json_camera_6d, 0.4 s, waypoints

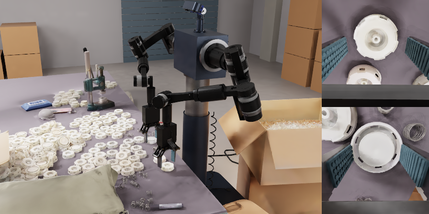R -55 185 1994, 0 94 34, 86 -17 48, 60. L 28 279 1714, 0 94 34, -75 22 -62, 79. Camera 873, 0 -94 -34
{"right": {"position": [-0.055, 0.185, 1.994], "rotation": [-0.508, -0.299, 0.808, 0.861, -0.171, 0.478], "gripper": 0.060}, "left": {"position": [0.028, 0.279, 1.714], "rotation": [0.659, 0.257, -0.707, -0.752, 0.223, -0.621], "gripper": 0.079}}

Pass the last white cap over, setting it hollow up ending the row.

{"right": {"position": [-0.055, 0.171, 1.988], "rotation": [-0.508, -0.297, 0.808, 0.861, -0.171, 0.479], "gripper": 0.048}, "left": {"position": [0.027, 0.264, 1.708], "rotation": [0.659, 0.257, -0.707, -0.752, 0.221, -0.621], "gripper": 0.084}}
